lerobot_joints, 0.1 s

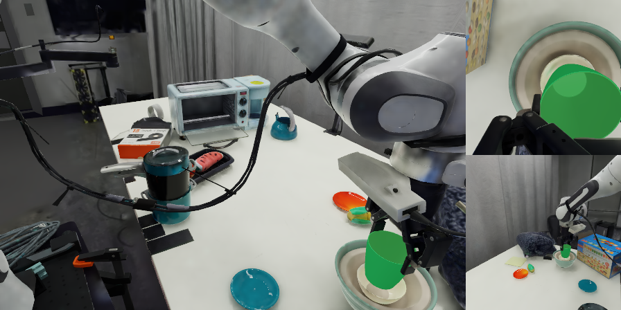R joints -8 37 -16 -94 12 129 -13, 636 -249 141, -2 0 -100, 26 96 0, 77. Camera 237 -435 519, 40 78 -47, 89 -45 0
{"j1.pos": -7.8, "j2.pos": 37.0, "j3.pos": -16.0, "j4.pos": -93.7, "j5.pos": 12.4, "j6.pos": 128.9, "j7.pos": -12.9, "grip.pos": 88}

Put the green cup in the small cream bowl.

{"j1.pos": -7.8, "j2.pos": 38.2, "j3.pos": -15.7, "j4.pos": -95.2, "j5.pos": 13.2, "j6.pos": 133.3, "j7.pos": -13.3, "grip.pos": 42}
